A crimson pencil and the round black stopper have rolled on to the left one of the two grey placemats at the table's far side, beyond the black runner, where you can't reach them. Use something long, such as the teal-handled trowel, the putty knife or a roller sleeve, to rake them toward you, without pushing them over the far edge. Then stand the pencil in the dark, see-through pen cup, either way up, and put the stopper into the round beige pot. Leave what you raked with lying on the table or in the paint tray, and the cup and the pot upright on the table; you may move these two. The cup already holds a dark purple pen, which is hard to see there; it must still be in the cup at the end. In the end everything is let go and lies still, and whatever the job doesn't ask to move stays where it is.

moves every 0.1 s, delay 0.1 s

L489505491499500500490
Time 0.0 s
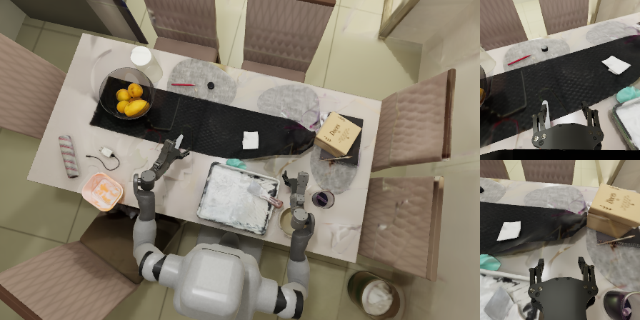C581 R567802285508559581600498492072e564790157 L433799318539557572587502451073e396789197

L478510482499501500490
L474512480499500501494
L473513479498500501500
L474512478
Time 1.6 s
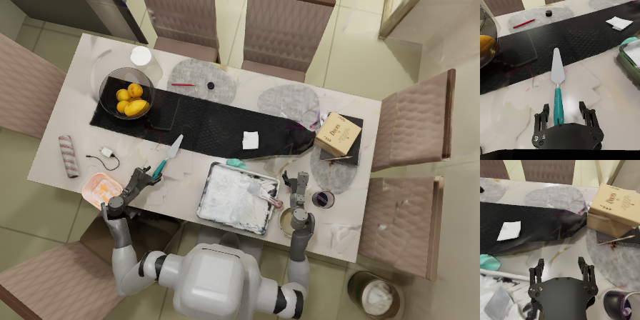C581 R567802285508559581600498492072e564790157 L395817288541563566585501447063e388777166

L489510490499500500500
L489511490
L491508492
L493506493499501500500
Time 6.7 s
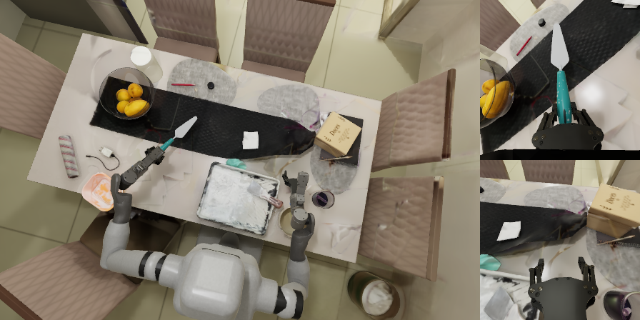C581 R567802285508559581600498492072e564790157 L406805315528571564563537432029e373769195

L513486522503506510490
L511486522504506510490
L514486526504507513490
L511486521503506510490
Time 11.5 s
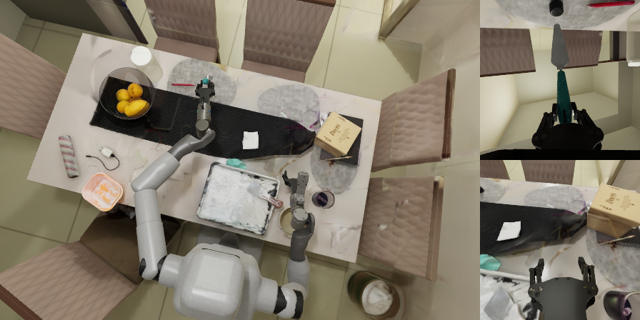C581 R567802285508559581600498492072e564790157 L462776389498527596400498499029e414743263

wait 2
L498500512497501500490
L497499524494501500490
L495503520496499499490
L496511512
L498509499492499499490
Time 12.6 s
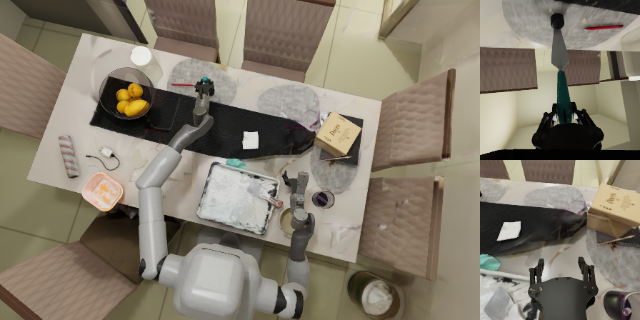C581 R567802285508559581600498492072e564790157 L461779390499554584400499500029e419738265

L501494492
L501497490
L501498490
L501498491
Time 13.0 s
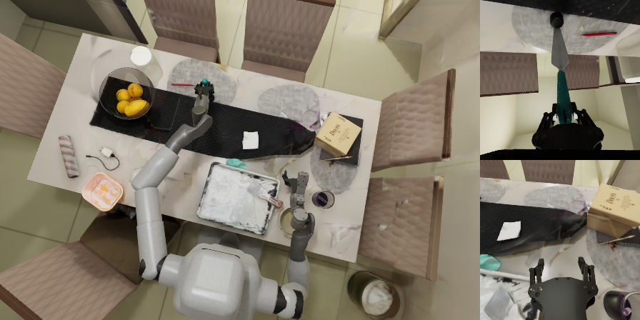C581 R567802285508559581600498492072e564790157 L462778386499556583400499500029e416737265

L500499492
L500499493
L500499493
L500498493
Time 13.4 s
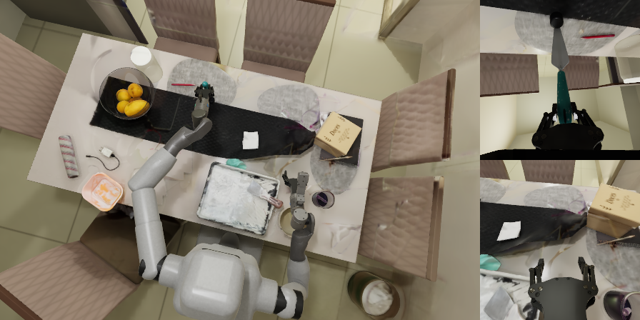C581 R567802285508559581600498492072e564790157 L462778384499556583400499500029e413737264

L500499496
hold
hold
hold
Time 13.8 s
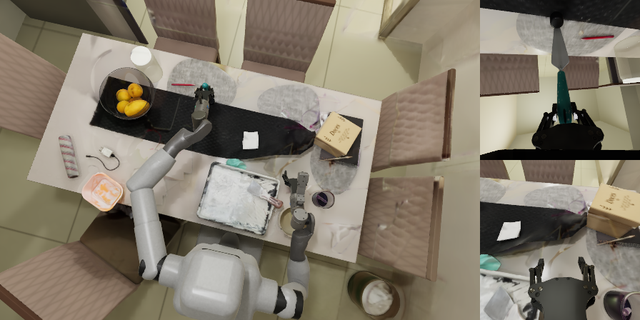C581 R567802285508559581600498492072e564790157 L462778382499556583400499500029e412737264

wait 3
L501499500500492500490
L503500500500485500490
L510500499500484500490
L508501499501483500490
L507501496501485500490
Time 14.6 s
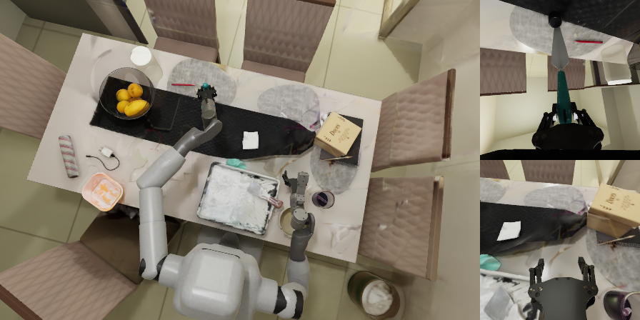C581 R567802285508559581600498492072e564790157 L462777382482555581402499479029e422738266

L508501492501488500490
L510501483503493501490
L514502474503498502490
L516504469503501502490
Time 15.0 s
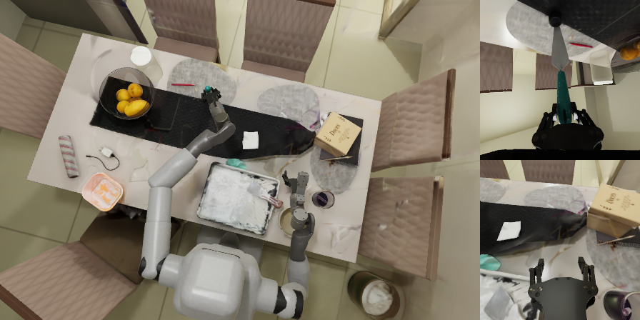C581 R567802285508559581600498492072e564790157 L466777377469553579407499464029e430740266

L516503468504502502490
L514504473503502502490
L514504473
L514501470
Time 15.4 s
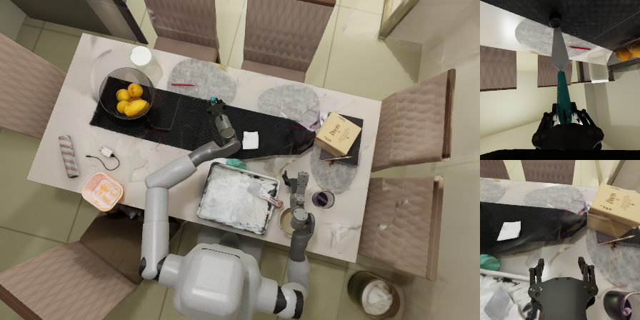C581 R567802285508559581600498492072e564790157 L472780364469550581407500465029e426740265

L508492476504501504490e509438505
L508489478504501505490
L513495472
L513494476502502502490
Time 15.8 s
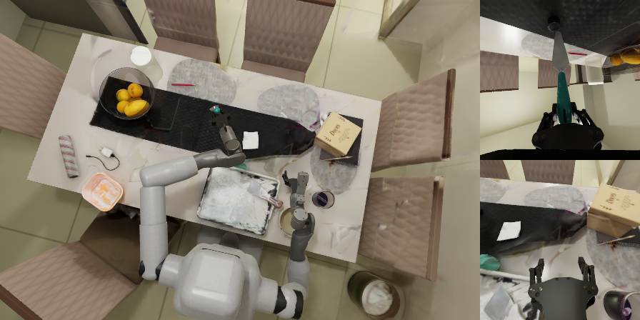C581 R567802285508559581600498492072e564790157 L477780350468549581407499464029e430718267

L512495476
L512497471
L514495474
L512495475
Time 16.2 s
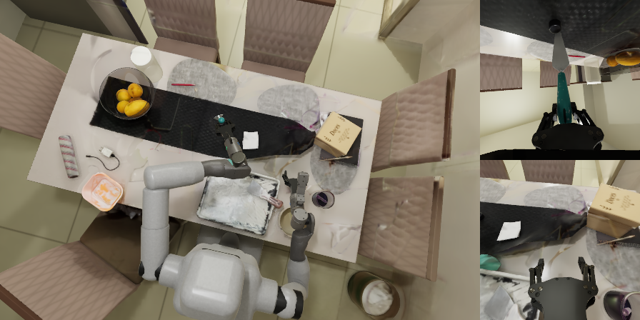C581 R567802285508559581600498492072e564790157 L481780340468548582407499464029e437708265

L513497471
L513497475
L513497475
L513497471
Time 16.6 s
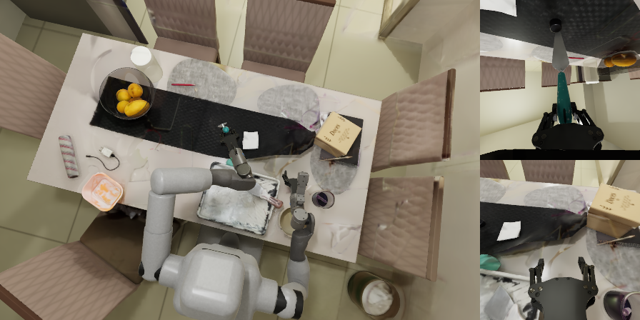C581 R567802285508559581600498492072e564790157 L486779328468548582407499464029e446699261

L513497475
L511497479
L510498478
L508498486
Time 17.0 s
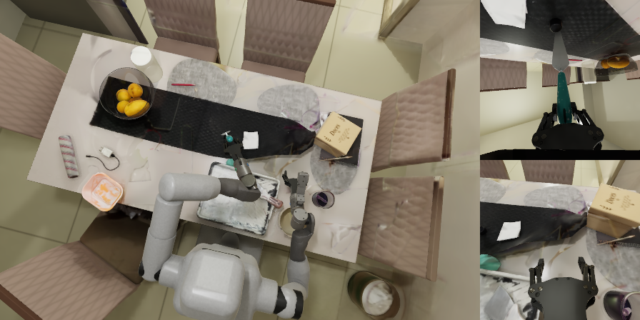C581 R567802285508559581600498492072e564790157 L491779318468548582407499464029e453695257

L502487500
L497477508
L496472509e492479491
L497473508e494479489
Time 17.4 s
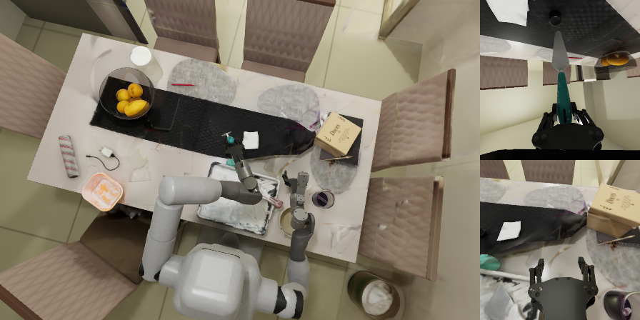C581 R567802285508559581600498492072e564790157 L491773317468548582406498465029e453690254

L499481507
L499492504
hold
hold
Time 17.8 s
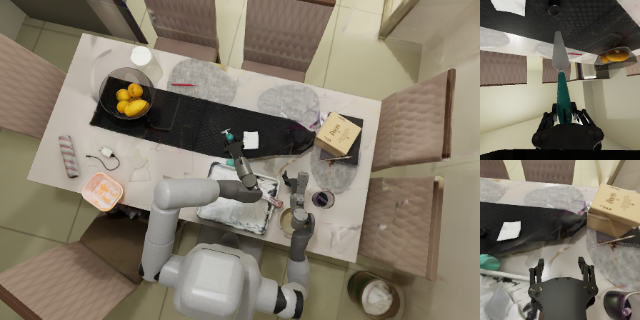C581 R567802285508559581600498492072e564790157 L491768319468547582406499465029e450686252

L490500512500502500490
L479501523500504500490
L472502527501504500490
L482501516
Re509496499 L482501515500502501490
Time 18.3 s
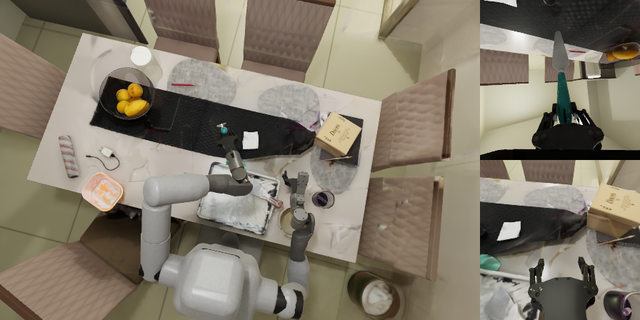C581 R567802285508559581600498492072e564790157 L484769327473547584405499470029e443686254

Re511496499 L479501522500505501490
L471501527500504500490e465506508
L481501516e474508507
R487501507500497500491 L482504515500502500490
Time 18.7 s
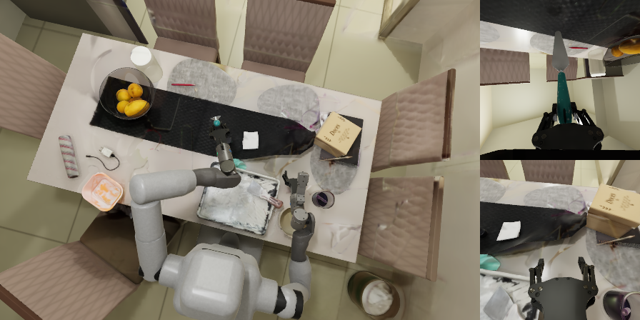C581 R567802285508559581600498492072e566789157 L475769335478546586403499475029e434687256

R475501514500494500491 L481503521500505500490
R471501517500493501494e513497518 L471503526500504500490
R482500511500496501500e514496511 L481500517e470515506
R484501511500496499500 L481500517501501500490e467520506
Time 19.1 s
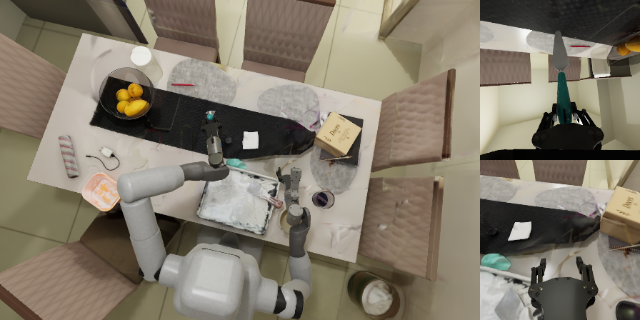C581 R558802290501559581600499499064e568789162 L468770343483546587402499482029e424689257

R475502514500494500500 L479504522500503499490
R470501517500493500500 L473504526500504500490
R482500511501496500500 L481501517e475515500
R482501511501496500500e510495513 L480501517500502500490e472520500
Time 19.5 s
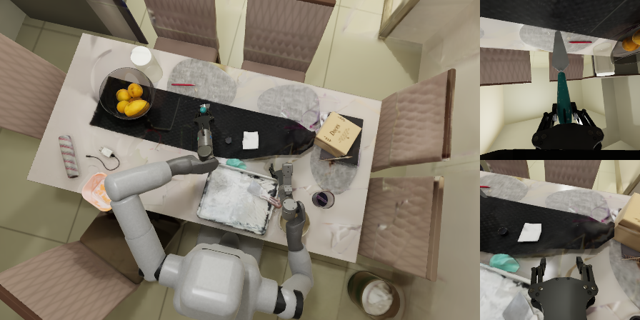C581 R549802296495558581600499507064e569789168 L460770352487545588401499487029e412695258

R476503514500494500500e511494519 L479504522499504499490
R473502516500493500500 L472503526500503500490
R483501510500496500500 L481501517e480517498
R482502510500496500500 L481501517501502500490e478521497
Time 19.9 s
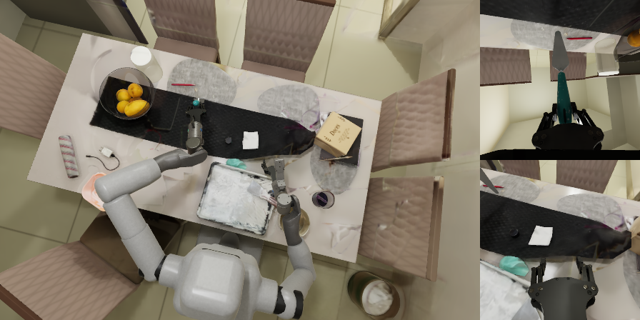C581 R539803301488558581599499515064e571788175 L452771360492545589400498492029e403700257

R476504514499495500500 L479504522500504498490
R472504517500494501500e505493524 L471502527500503500490
R483502511500496500500e509492516 L481501517e486516497
R486505510500496499500 L481501517501502500490e485519497
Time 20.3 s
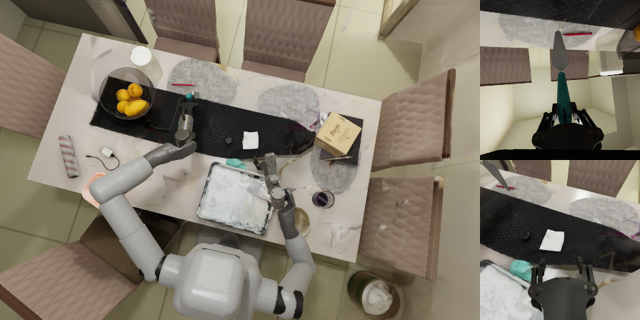C581 R529804307482558580597499523064e571787183 L443771369496545589400498497029e396707256

R478507513500494500500 L479504522500504498490
R473508515499494500500 L470502527500503500490
R484504510499497500500 L480500517
R484506510500496500500 L480501517501502501490e495512499
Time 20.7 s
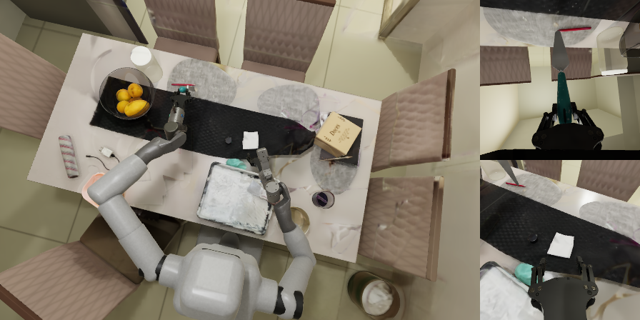C581 R519806312475558578595500531064e570785190 L435772377501545589400499502029e392712255

R479510513500495500500e501493518 L479503522500505500490e496515500
R474512514500494500500 L469503526500503499490
R485507509500496500500 L480500517
R486510510499496500500 L484506515501501501490
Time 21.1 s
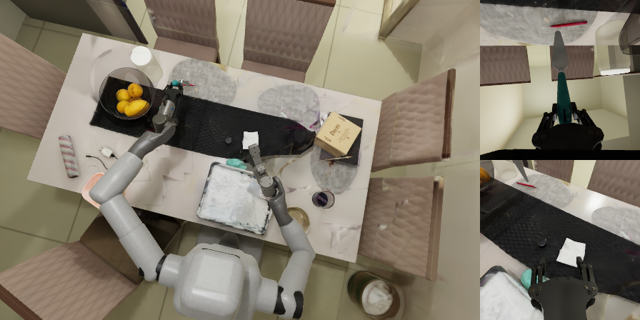C581 R511809316469557576593500538064e569783196 L427773385507544589400499508029e392716256

R479514514500495500500 L485512518500504500490
R476515515500495500500 L478515519500503501490
R476517514499495500500 L485509511
R477517515500494500500 L496504503
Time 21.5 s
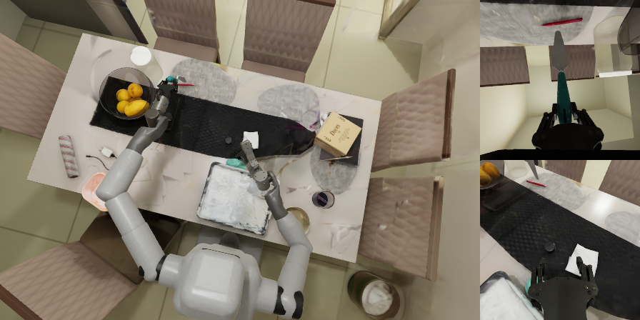C581 R499814322462557573589500547064e565781204 L420777391510544589401499512029e395720258

R479516514500495500500
R490511509
R494512507499499500500
R496514507
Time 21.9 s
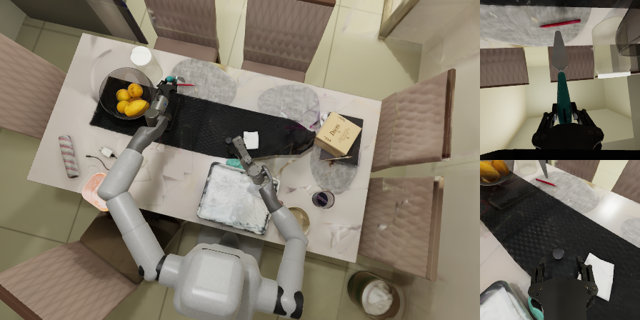C581 R492818326457557570586500552064e561779209 L421777391510544589401499512029e396720258

R498514507500500500500
R498512505
R500511504
R500508504499500500500
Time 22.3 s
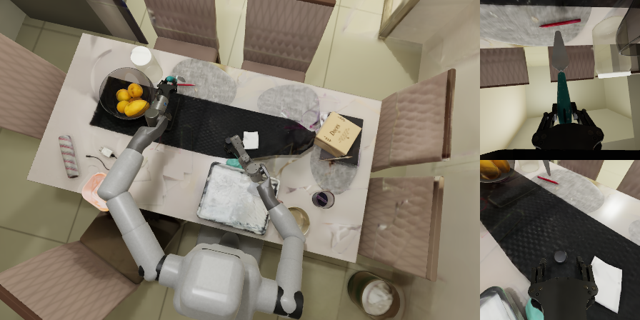C581 R489824328456557570585500553064e558778212 L421777392510544589401499512029e396720258

R501507504
R502507505
R501508503
R502506503
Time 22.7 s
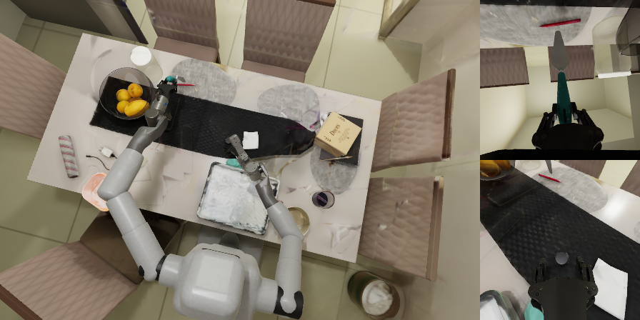C581 R488826329455557569584500554064e556778213 L421777392510544589401499512029e396720258

R504504502
R505502502
R505502501
R504502501
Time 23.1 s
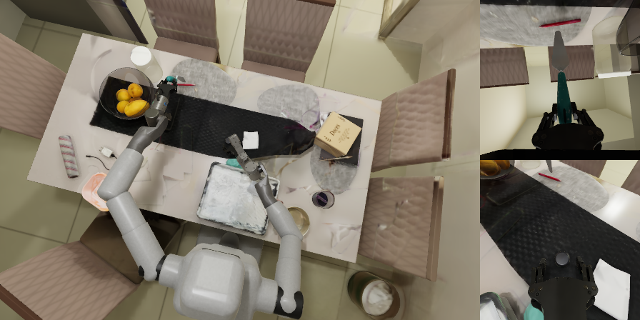C581 R487826330455557569584500554064e555777214 L421777392510544589401499512029e396720258

R504501501e505497502
R505502501e506497502
R506501501
R502501500
hold
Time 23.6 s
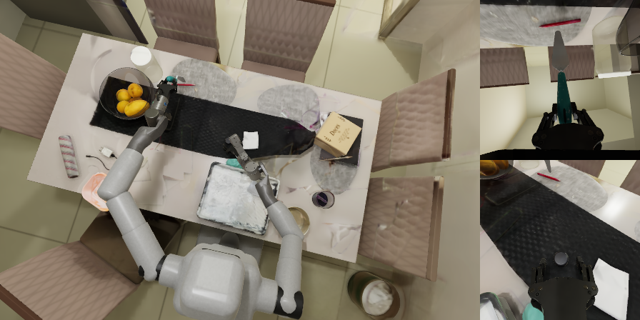C581 R488827330456557569584500554064e556777214 L421777392510544589401499512029e396720258

hold
hold
hold
hold
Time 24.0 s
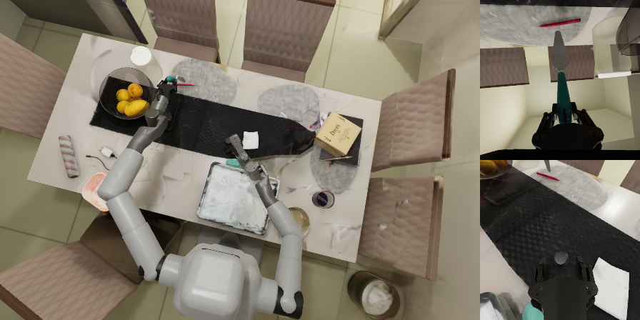C581 R488827330456557569585500553064e555776215 L421777392510544589401499512029e397721259

hold
R496511508500499500494 L496505508500498500490
R491522515500499500494 L491509515500495500490
R492524511 L494513509500496500490
R495519505 L498514501
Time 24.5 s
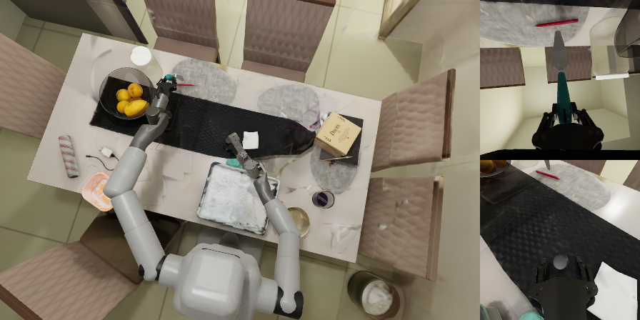C581 R486833334455557569584500554059e551775218 L419780395507544590400498508029e399723260

R499511502 L498509491
R499504500 L498503484
R499500500500500500460 L497497480497500499490
R499500500500500500460 L498496480495500500490
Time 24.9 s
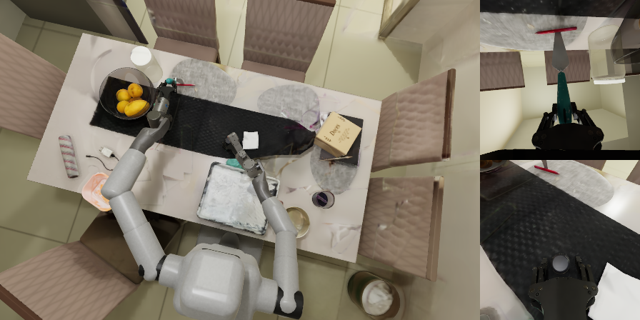C581 R486836335456557569584500554053e549774219 L418783391506545589400498508029e396723259

R499500500500500500460 L499495483496500500490
R499500500500500500463e504496503 L501496491
R499500500500500500463e505495504 L499497493498500500490
R502500500501500499463 L498497491
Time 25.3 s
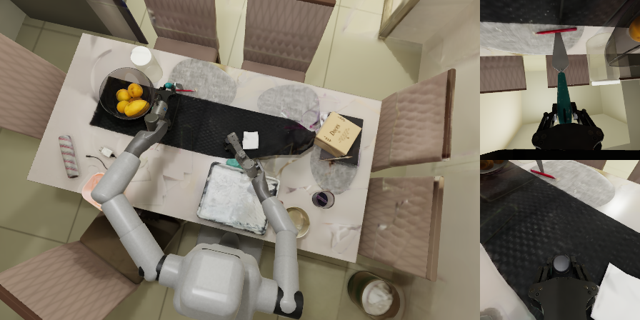C581 R485836334455557569584501554038e549774219 L418782385507549587400499508029e391719256

L498497492498500500490e490500493
L499498493
L499497493498500499490
L499498492
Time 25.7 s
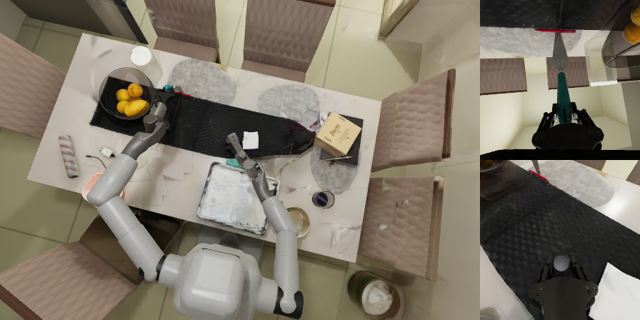C581 R486836334456557569584500554038e549774219 L418781382507552585400499509029e388718253

L499497493498499500490
L499499495
L500498499
hold
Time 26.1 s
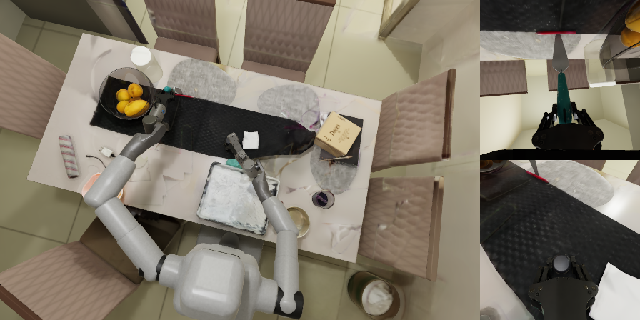C581 R486836334456557569584500554038e550774220 L418781380506554584400499508029e387717252

hold
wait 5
R501485498 L496500501500508500490
R502470497 L492500503500515500490
R501475498 L487500503500509500490
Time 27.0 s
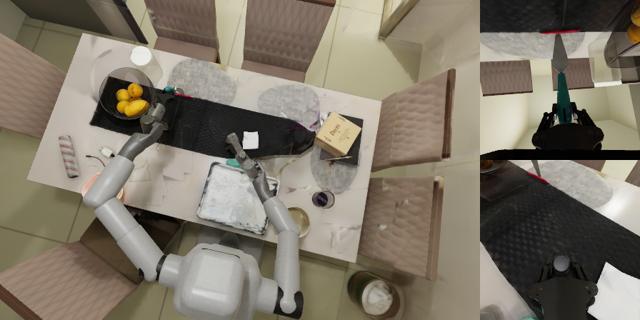C581 R486831333456557569584500554038e553773219 L417780380517554583402499520029e385717251

R501475498 L491501492
R503470496 L497502481
R502475498 L498500485
R502474498 L499498484
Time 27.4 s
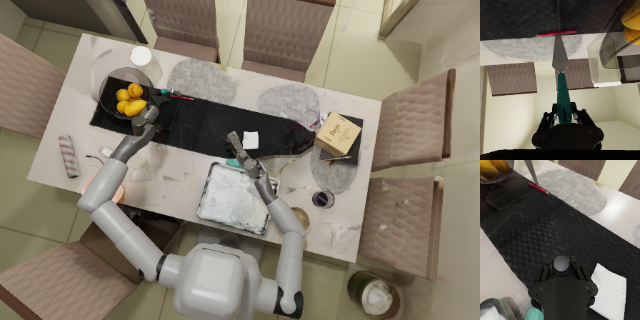C581 R487820332456557569584500554038e558773218 L414781376518554582402499521029e381717247

R503469496 L499498478499500500490
R502474499 L498500483
R501488501 L499499481e485506484
L497499474e480507477
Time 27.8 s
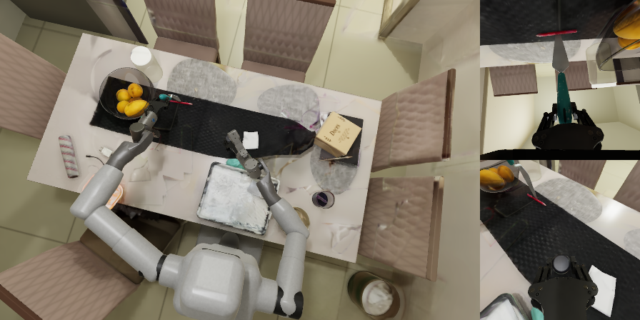C581 R487812331456557569584500554038e560772218 L413780369517555582402499521029e376717242

L497500469499500499490
L498498470
Re503496502 L498498470499501500490
Re503496503 L497499470
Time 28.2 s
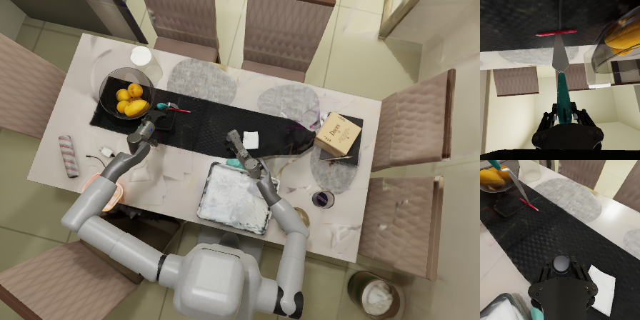C581 R487812331456557569584500554038e561772218 L411780357517556581402499521029e368719232

L497499470499501499490
L497499470
L497499470499500500490
L497498470
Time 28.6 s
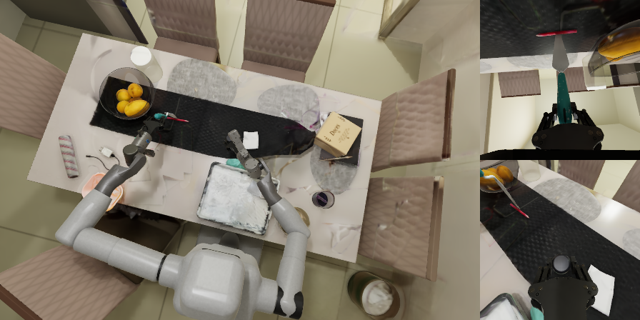C581 R488812331456557570584500553038e561771218 L409780345517557580402499522029e363723221

L498497470
L497497470499500499490
L497497470
L497497471
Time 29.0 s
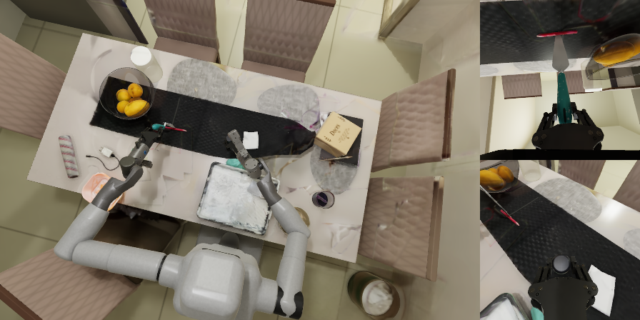C581 R488812331456557569584500554038e561771218 L406780331517559579402500521029e359729207

L497498471499500500490e497506470
L497498470e498503471
L499489485
L501481500
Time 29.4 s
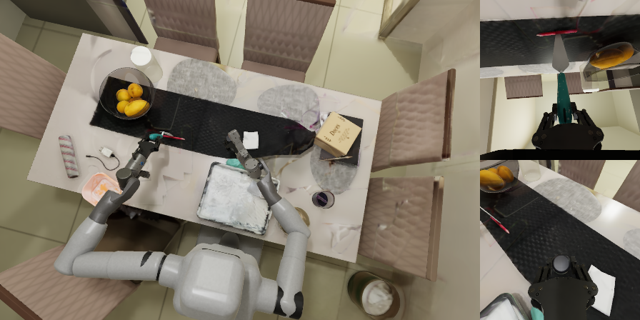C581 R488812331456557569584500554038e561771218 L405779321517560578402500521029e358732198

L503476507
L501485505
L501488504
L501489503
